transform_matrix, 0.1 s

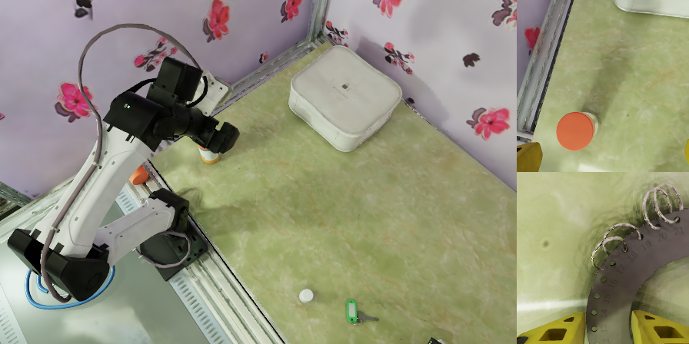R 204 -261 17, 24 -3 -97, -5 -100 2, 28. L 198 374 220, 55 15 -82, 26 -97 0, 89. Camera 30 2 837, 25 32 -91, 78 -62 0
right matrix: 0.969 -0.053 0.241 0.204 -0.048 -0.998 -0.028 -0.261 0.242 0.016 -0.970 0.017; gripper: 0.028
left matrix: 0.790 0.262 0.554 0.198 0.215 -0.965 0.150 0.374 0.574 0.001 -0.819 0.220; gripper: 0.089

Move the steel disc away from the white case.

right matrix: 0.956 -0.054 0.289 0.209 -0.050 -0.999 -0.020 -0.261 0.290 0.005 -0.957 0.024; gripper: 0.025
left matrix: 0.791 0.262 0.553 0.198 0.215 -0.965 0.149 0.374 0.572 0.001 -0.820 0.220; gripper: 0.088
